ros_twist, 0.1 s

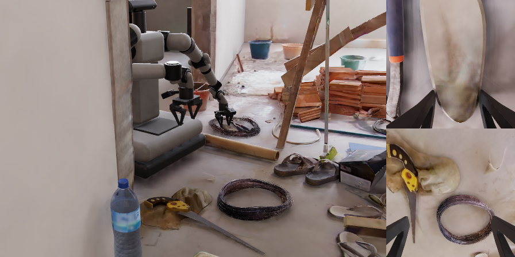R 356 -175 332, -1 1 -100, 0 100 1, 89. L 89 631 16, 16 -9 -98, -49 -87 0, 48. Camera 1239 -1474 866, -52 79 -34, 84 55 0

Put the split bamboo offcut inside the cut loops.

right_twist: {linear: {x: 0.000, y: 0.000, z: 0.000}, angular: {x: 0.00, y: 0.00, z: 0.00}}
right_gripper: {position: 0.089}
left_twist: {linear: {x: -0.014, y: -0.007, z: -0.003}, angular: {x: 0.00, y: 0.00, z: 0.00}}
left_gripper: {position: 0.006}
